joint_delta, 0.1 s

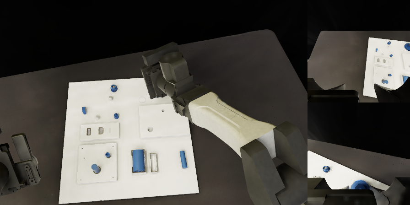R joints 14 122 84 4 0 0, 551 -112 56, 80 20 -56, 24 -97 0, 52. L joints 0 74 71 -42 0 1, 336 251 210, 71 0 -70, -1 -100 -1, 74. Camera 146 -1 754, 44 -11 -89, -25 -97 -1

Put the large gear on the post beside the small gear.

R498513495511497500501 L500500500500500500501
